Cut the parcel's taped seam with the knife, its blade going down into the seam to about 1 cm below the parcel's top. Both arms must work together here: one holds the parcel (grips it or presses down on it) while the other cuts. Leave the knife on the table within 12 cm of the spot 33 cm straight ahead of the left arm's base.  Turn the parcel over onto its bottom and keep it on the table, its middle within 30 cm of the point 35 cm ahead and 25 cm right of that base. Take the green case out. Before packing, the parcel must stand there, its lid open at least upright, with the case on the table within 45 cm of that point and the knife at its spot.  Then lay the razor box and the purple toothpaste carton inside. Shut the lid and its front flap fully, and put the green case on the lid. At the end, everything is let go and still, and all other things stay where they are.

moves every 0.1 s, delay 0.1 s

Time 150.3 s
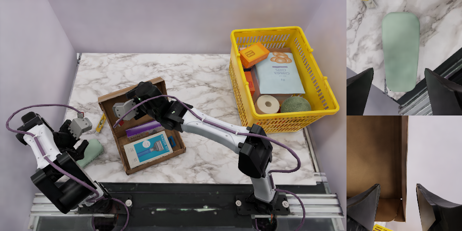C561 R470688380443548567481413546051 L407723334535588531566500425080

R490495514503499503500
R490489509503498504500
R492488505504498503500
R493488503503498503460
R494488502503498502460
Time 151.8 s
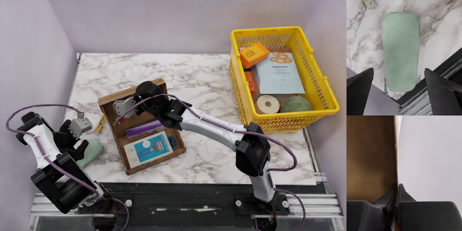C561 R470687381442545568483412544002 L407723334535588531566500425080

R517489457
R523491453502502501498
R519493461
R518498461
R518502461501503502498
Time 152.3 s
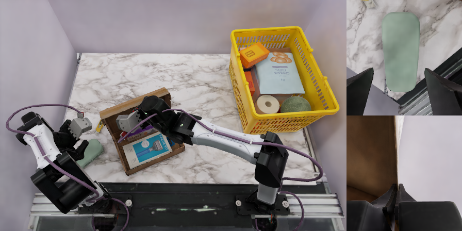C561 R474684366440544567481411542002 L407723334535588531566500425080

R523505455501503502498
R519503463
R518508463
R518512464502502502498
R523517458502503502498
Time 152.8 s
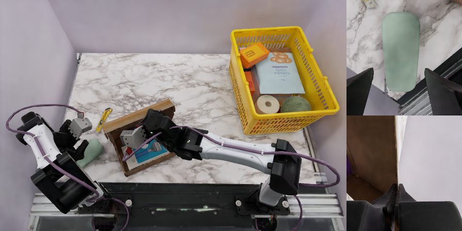C561 R478685354440543568482411541002 L407723334535588531566500425080

R519514466
R517518469
R516522471501502501498
R519529464
R516525470
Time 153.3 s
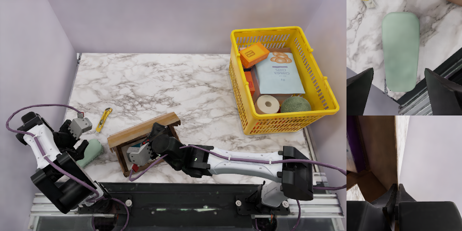C561 R483691342440541569484409539002 L407723334535588531566500425080

R516529473501502500498
R515533475
R518541471
R515534478
R515537482500502500498
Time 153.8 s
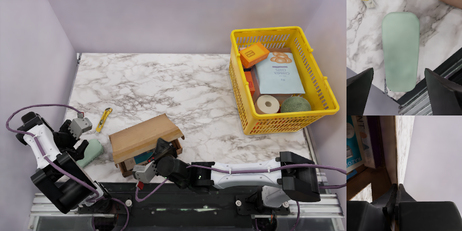C561 R486701332440539569484409538002 L407723334535588531566500425080

R513538485
R514547482502502501498
R512540486
R511536490501503501498
R511530494501503501498
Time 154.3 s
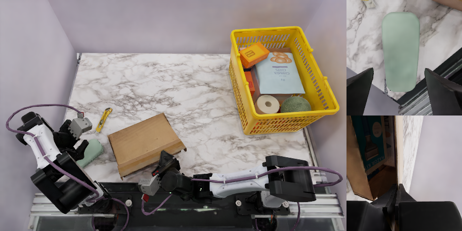C561 R488714326439539569484409538002 L407723334535588531566500425080

R511523496502503501498
R511524496501503501498
R510522497501503501498
R510522497501503501498
R510518498501503501498
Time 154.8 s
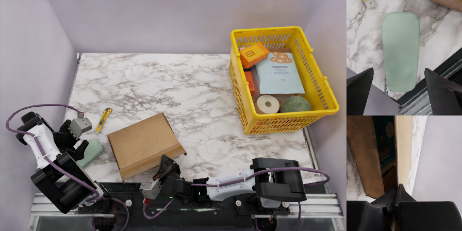C561 R489721324439538569484408537002 L407723334535588531566500425080

R511515498501503501498
R511513498501503501498
R511513498501503501498
R511514499501503501498
R511514499501503501498
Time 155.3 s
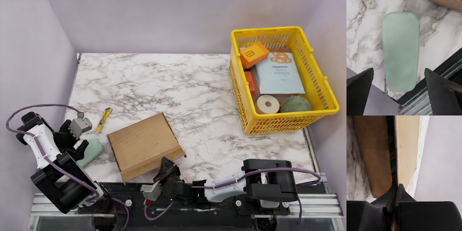C561 R489726324439538569484408537002 L407723334535588531566500425080

R511511499501503501498
R511509499501503501498
R511507499501503501498
R511506499501503501498
R511505499501503500498
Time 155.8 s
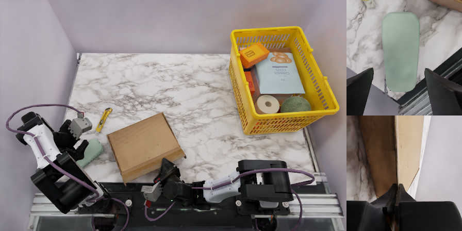C561 R489729324439538569484408537002 L407723334535588531566500425080

R511504499501503500498
R511504499501503500498
R511504499501503500498
R510503499501503500498
R509503500501503500498
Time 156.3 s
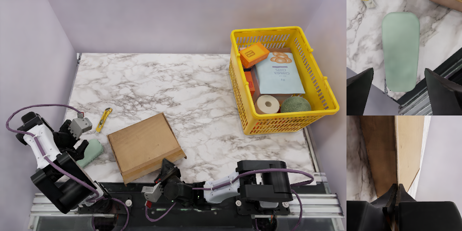C561 R489729323438538569485408536002 L407723334535588531566500425080

R507502502501503500498
R506501503
R504501503
R503500503
R503500503
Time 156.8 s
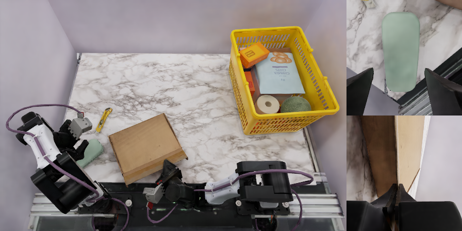C561 R490730322439537570485408536002 L407723334535588531566500425080

R503500503
R503500503
R502501502
R501501502
hold
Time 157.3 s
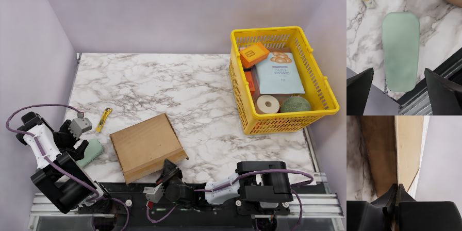C561 R491729323440537571486408536002 L407723334535588531566500425080

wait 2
R500501500500500500520 L498509498
R500501499500500500520 L497518496500501500500
R499501499500499499518 L497525495
R497501498499497499500 L496528495500502500500
R496501498499497499500 L494523498
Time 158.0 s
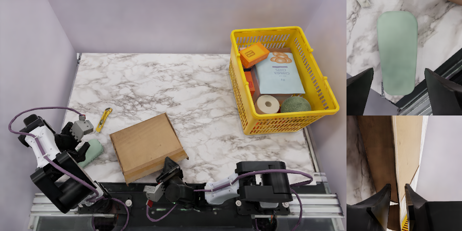C561 R492729324442536573487407535021 L407727333537588529565498424080

R496501497499497499500 L494519500
R500496487499496499500 L495520501
R504492478499497499500 L496524501
R507485473 L496527501
R508477470 L495527501
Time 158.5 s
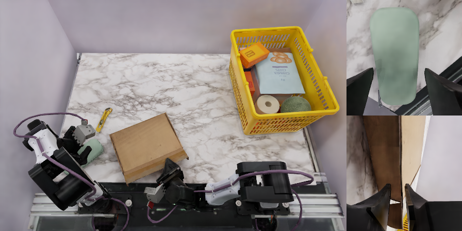C561 R493730321441538572484408536021 L407735332537588529564498424080

R507470481 L495524502
R505468492 L495522501
R495478502497503500489 L496518501
R482486506495502499489 L496514501
R473496508493501499481 L496510501502500501475
